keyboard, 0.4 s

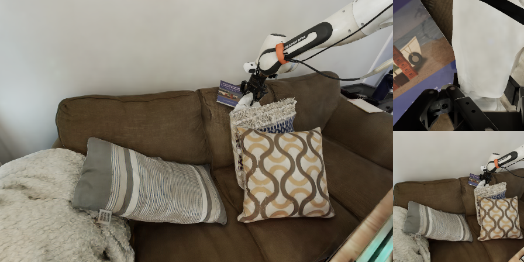R 304 410 907, -14 98 16, 72 21 -66, 56. Camera 947, 3 57 82, 100 -5 0

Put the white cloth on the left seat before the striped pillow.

> x52
